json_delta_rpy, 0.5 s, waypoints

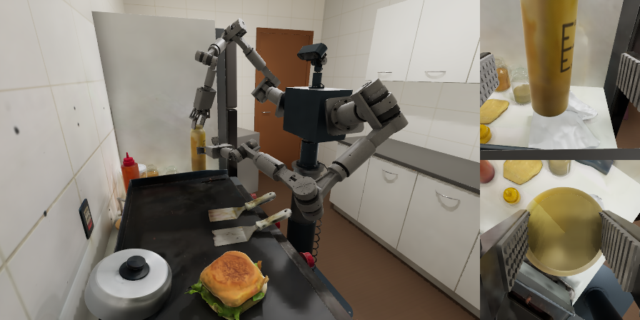R 462 -262 412, 23 -31 -92, -83 -55 -2, 46. L 438 -123 333, 10 -98 -17, -100 -10 1, 79. Camera 660 927 657, -32 -88 -34, -94 34 0

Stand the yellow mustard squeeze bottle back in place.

{"right": {"position": {"x": -44.8, "y": -205.5, "z": -58.6}, "rotation": {"roll": -0.4, "pitch": 0.6, "yaw": -18.4}, "grip": 0.45}, "left": {"position": {"x": 0.0, "y": 0.0, "z": 0.1}, "rotation": {"roll": 0.0, "pitch": -0.1, "yaw": 0.0}, "grip": 1.00}}
